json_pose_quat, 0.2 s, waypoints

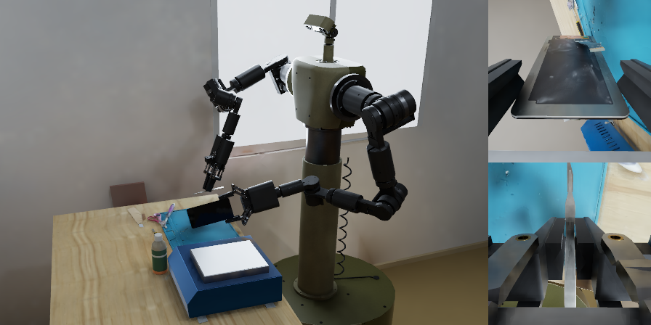R 459 -60 103, 40 8 -91, 18 -98 0, 8. L 461 127 88, 97 -13 -23, -17 34 -93, 74. Camera 943 1679 859, -32 -88 -34, -94 34 0
{"right": {"position": [0.459, -0.060, 0.103], "rotation": [0.021, -0.974, -0.090, -0.206], "gripper": 0.008}, "left": {"position": [0.461, 0.127, 0.088], "rotation": [0.478, -0.417, 0.662, -0.398], "gripper": 0.074}}

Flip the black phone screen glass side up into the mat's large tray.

{"right": {"position": [0.465, -0.086, 0.099], "rotation": [0.005, -0.978, -0.006, -0.209], "gripper": 0.002}, "left": {"position": [0.462, 0.127, 0.088], "rotation": [0.590, -0.152, 0.768, -0.198], "gripper": 0.067}}
